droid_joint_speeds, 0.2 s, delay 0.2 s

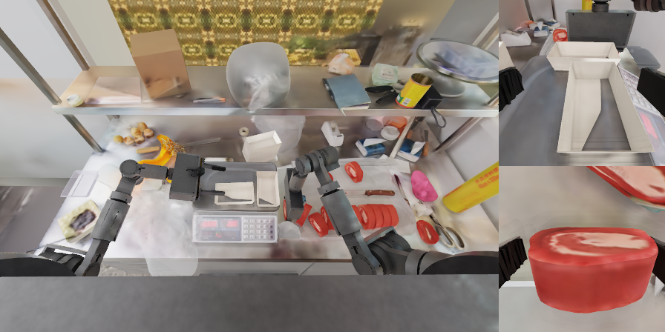R joints 120 -96 -96 -76 -9 110 114, 437 -160 34, 0 0 -100, -100 3 0, 95. L joints 70 77 88 79 -74 -81 -105, 472 98 190, 4 -95 -31, -100 -4 0, 96. Torso joints 147. Base. Camera 62 1 851, 58 0 -81, -1 -100 0

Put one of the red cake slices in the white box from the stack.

[0.00, 0.00, 0.00, 0.01, 0.00, -0.01, 0.00, 0.00, 0.00, 0.00, 0.00, 0.00, 0.00, 0.00, 0.00, 0.00, 0.000, 0.000, 0.000, 0.00]
